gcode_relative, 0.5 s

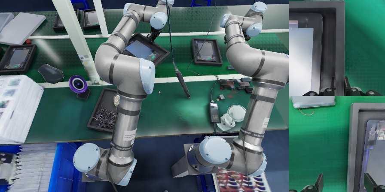R 785 -662 129, 19 3 -98, 13 99 5, 67. L 722 -56 222, 13 21 -97, 70 -71 -6, 16. Camera -142 43 936, 52 -3 -85, -6 -100 0

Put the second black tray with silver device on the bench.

T1 G91 G1 X0.0 Y0.0 Z0.0 A0.0 B0.0 C0.0 S66.2
T2 G91 G1 X-48.9 Y57.0 Z59.4 A0.3 B0.3 C14.4 S0.0
